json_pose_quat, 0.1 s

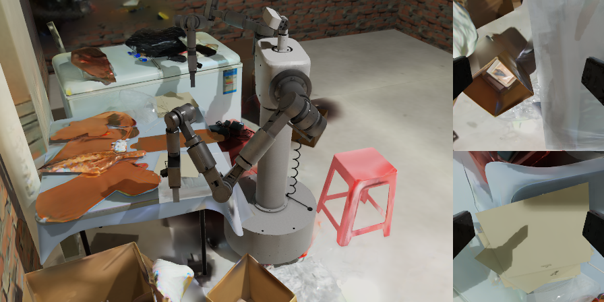R 386 -395 144, 3 1 -100, -1 100 1, 94. L 479 427 63, 2 -2 -100, -1 -100 2, 94. Camera 408 1623 1056, -8 -82 -56, -99 10 0
{"right": {"position": [0.386, -0.395, 0.144], "rotation": [0.013, -0.007, 1.000, 0.003], "gripper": 0.094}, "left": {"position": [0.479, 0.427, 0.063], "rotation": [0.011, 1.000, -0.003, 0.010], "gripper": 0.094}}

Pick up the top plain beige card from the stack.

{"right": {"position": [0.385, -0.392, 0.144], "rotation": [0.016, 0.031, 0.999, 0.006], "gripper": 0.093}}
